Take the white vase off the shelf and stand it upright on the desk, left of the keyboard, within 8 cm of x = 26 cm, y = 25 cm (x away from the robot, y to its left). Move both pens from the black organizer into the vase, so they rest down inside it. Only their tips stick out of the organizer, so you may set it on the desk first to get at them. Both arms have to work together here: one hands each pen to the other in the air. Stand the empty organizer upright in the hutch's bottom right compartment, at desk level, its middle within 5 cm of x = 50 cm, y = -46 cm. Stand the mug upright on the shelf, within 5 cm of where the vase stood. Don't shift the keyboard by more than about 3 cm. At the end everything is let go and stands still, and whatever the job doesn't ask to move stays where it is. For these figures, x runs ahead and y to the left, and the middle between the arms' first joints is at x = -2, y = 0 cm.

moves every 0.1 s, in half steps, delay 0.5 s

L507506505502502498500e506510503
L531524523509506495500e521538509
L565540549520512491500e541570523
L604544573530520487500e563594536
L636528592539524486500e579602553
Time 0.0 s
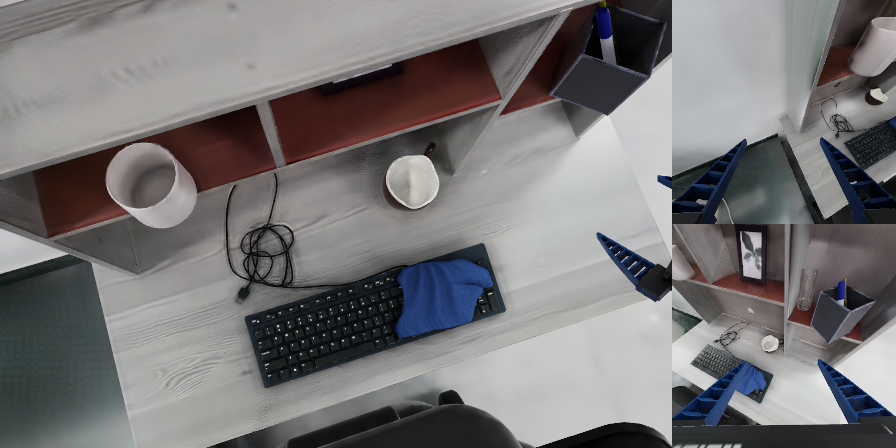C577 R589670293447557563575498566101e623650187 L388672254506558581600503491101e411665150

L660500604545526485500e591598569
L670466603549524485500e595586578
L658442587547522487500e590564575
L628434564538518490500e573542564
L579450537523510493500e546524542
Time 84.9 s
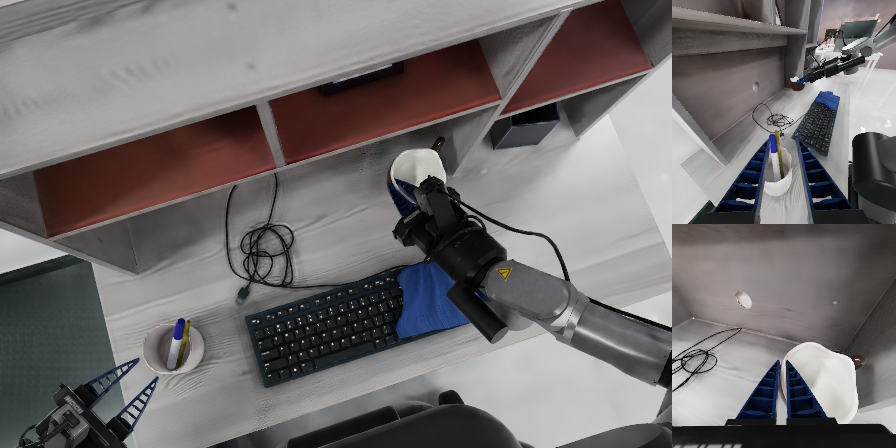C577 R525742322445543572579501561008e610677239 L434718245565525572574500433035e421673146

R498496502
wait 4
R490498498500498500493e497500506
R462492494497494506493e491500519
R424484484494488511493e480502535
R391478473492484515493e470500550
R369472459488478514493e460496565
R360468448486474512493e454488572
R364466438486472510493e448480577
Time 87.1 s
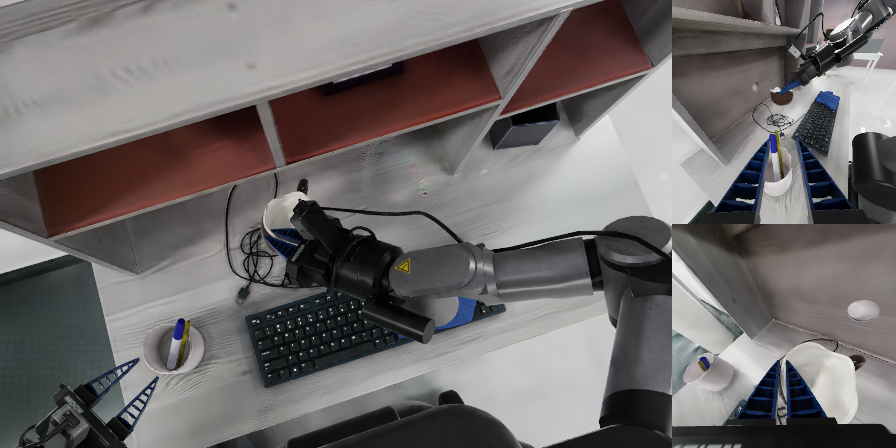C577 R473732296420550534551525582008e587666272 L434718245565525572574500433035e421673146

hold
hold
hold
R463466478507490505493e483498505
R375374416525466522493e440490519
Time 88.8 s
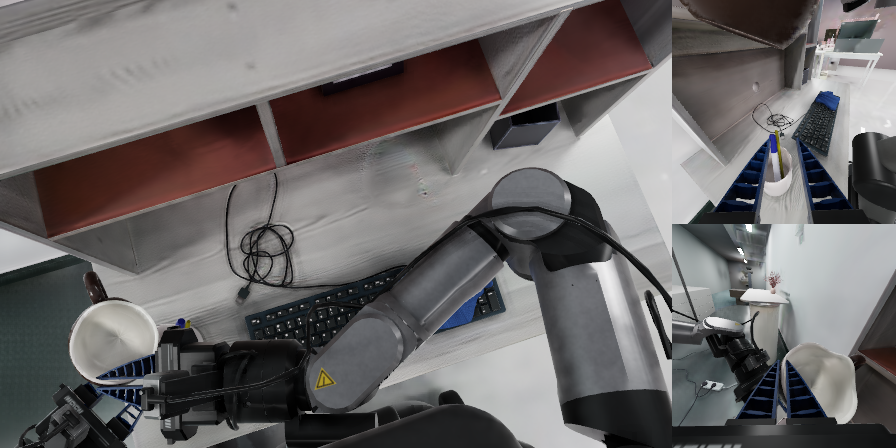C577 R432674240401516495493487599008e554652283 L434718245565525572574500433035e421673146

hold
R495492517500506502493e498502500
R481472560500522502493e494506497
R470452617498540502493e487510494
R473440658492554499493e485512492
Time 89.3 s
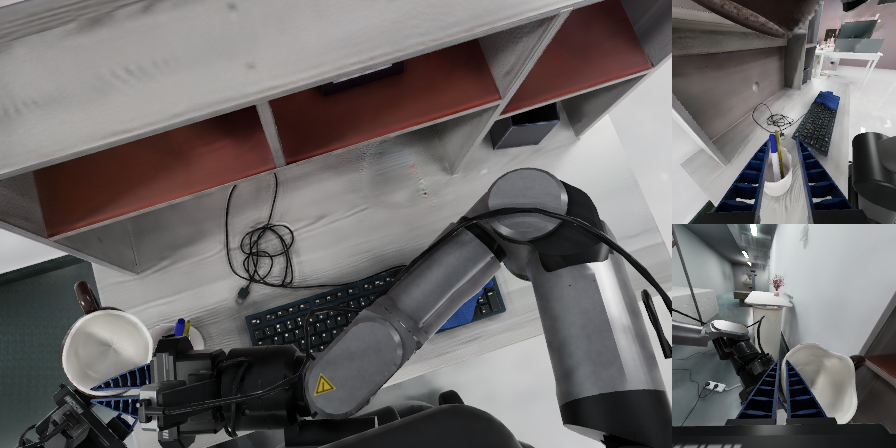C577 R432673239401515494492487599008e553651283 L434718245565525572574500433035e421673146

R492448679487560494493e483516491
R516464672482558487493e483516489
R537486653477552480493e483516489
R547502617475542480493e485514490
R543510577476530482493e489512492
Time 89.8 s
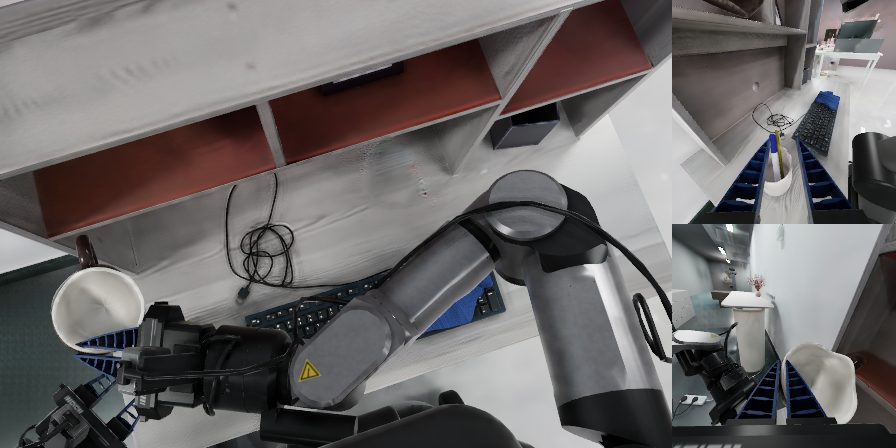C577 R428667256402516514513488598008e551653282 L434718245565525572574500433035e421673146

R526510540483516489493e493508495
R510502514492504497493e498504498
hold
hold
hold
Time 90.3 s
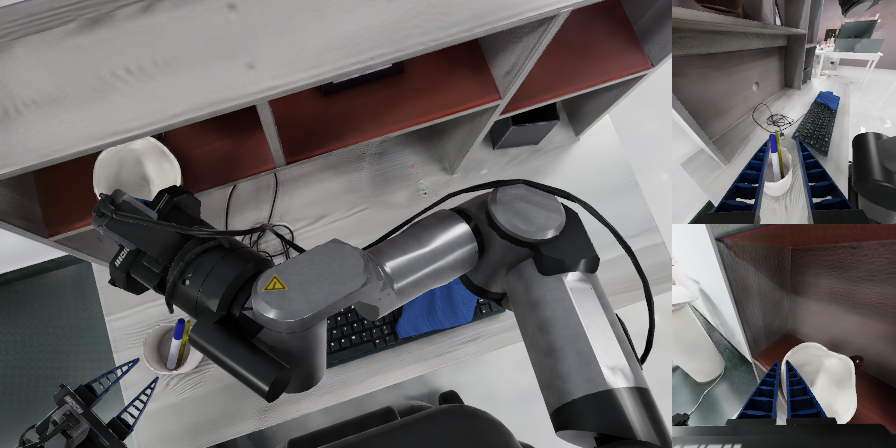C577 R435663294422536551554497584008e548656280 L434718245565525572574500433035e421673146

hold
R496512501
R493520503
R496520501
R498510500500500500519
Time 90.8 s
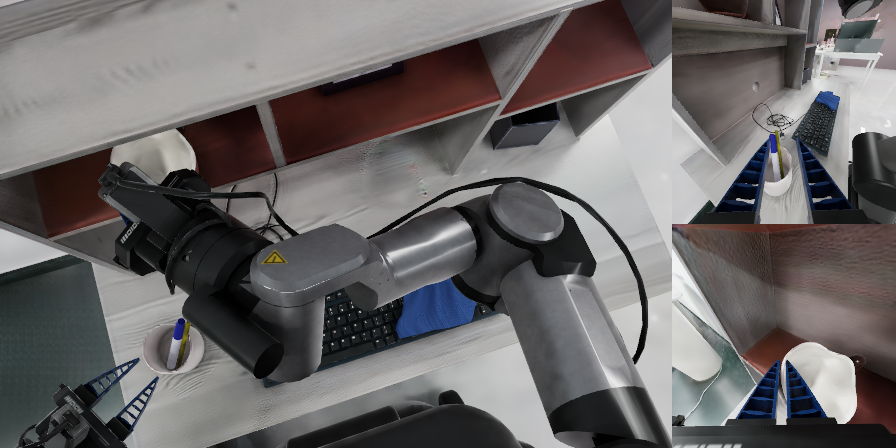C577 R437664298426541552558500582008e547657279 L434718245565525572574500433035e421673146

R500510498500500498519
R500510498498500498513
R500508498
R500506498
R500504500
hold
